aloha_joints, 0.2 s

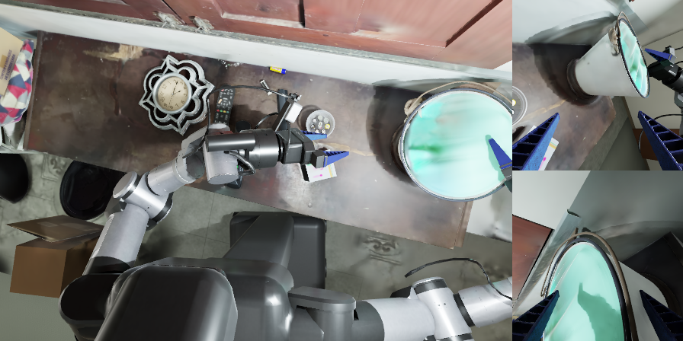R joints 2 -50 -62 -65 -93 89 -99, 309 -604 228, 85 23 -47, -27 -57 -78, 103. L joints -51 13 -43 -98 59 52 47, 326 -247 235, 11 -90 -43, -42 -44 80, 103. Camera 296 -200 1038, -4 17 -98, -1 -98 -17
[-0.898, 0.229, -0.748, -1.716, 1.038, 0.911, 0.818, 1.00, 0.035, -0.879, -1.084, -1.131, -1.630, 1.549, -1.732, 1.00]

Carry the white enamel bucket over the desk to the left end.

[-0.933, 0.252, -0.782, -1.711, 1.048, 0.881, 0.791, 1.00, 0.074, -0.776, -1.083, -1.346, -1.630, 1.537, -1.642, 1.00]
